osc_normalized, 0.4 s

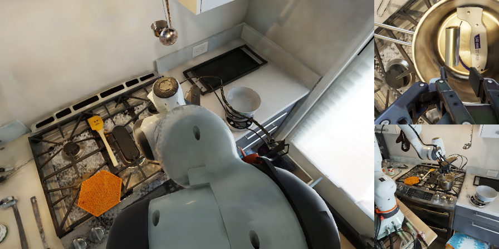R 571 -17 189, 31 -8 -95, -92 22 -32, 35. Camera 99 36 903, 53 -12 -84, -22 -97 0

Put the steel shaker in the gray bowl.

[0.018, -0.041, -0.004, 0.000, 0.002, 0.017, 0.19]
